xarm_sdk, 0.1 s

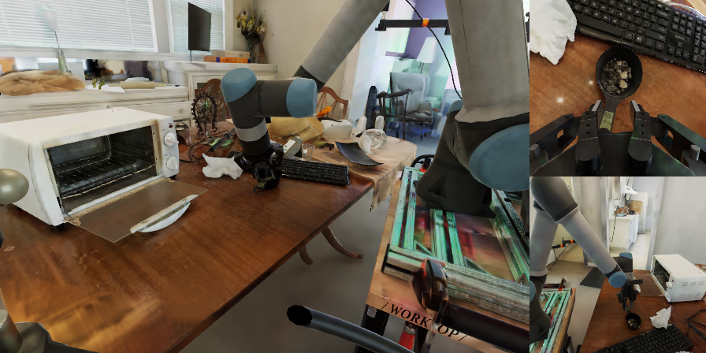R 469 -2 70, -10 -46 -88, -95 -22 23, 38. Camera 287 674 374, 23 -88 -41, -96 -28 4
arm.set_servo_cartesian([469.2, -2.0, 69.8, 165.7, -24.5, -71.1])
arm.set_gripper_position(377)

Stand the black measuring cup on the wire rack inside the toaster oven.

arm.set_servo_cartesian([473.0, 15.0, 69.7, 172.6, -36.5, -83.7])
